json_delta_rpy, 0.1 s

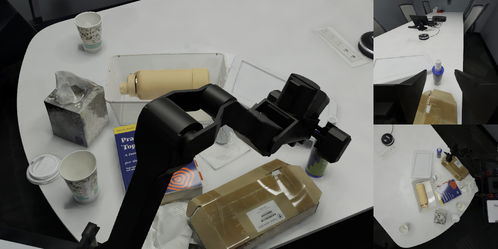R 444 -323 233, 70 -51 -50, -59 -81 0, 56. Camera -247 -179 922, 67 14 -73, 20 -98 0

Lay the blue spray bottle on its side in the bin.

{"arm": {"position": {"x": 2.5, "y": -1.8, "z": -4.7}, "grip": 0.64}}
